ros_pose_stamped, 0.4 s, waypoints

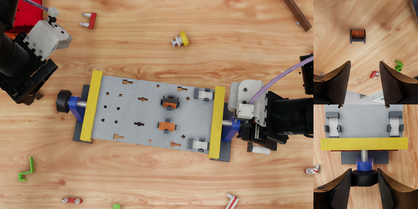R 269 -161 116, 10 70 -71, 99 -13 1, 44. L 348 279 80, -1 -9 -100, -71 -70 7, 50. Camera 148 -1 755, 24 0 -97, 0 -100 0
right_pose: {position: {x: 0.2689, y: -0.1608, z: 0.1158}, orientation: {x: -0.693, y: -0.610, z: -0.292, w: 0.249}}
right_gripper: {position: 0.0441}
left_pose: {position: {x: 0.3476, y: 0.2793, z: 0.0801}, orientation: {x: 0.921, y: -0.387, z: 0.013, w: 0.045}}
left_gripper: {position: 0.0500}

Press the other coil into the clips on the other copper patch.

right_pose: {position: {x: 0.2690, y: -0.1608, z: 0.1159}, orientation: {x: -0.694, y: -0.609, z: -0.292, w: 0.250}}
right_gripper: {position: 0.0000}
left_pose: {position: {x: 0.3636, y: 0.2753, z: 0.0721}, orientation: {x: 0.898, y: -0.412, z: 0.141, w: 0.070}}
left_gripper: {position: 0.0502}
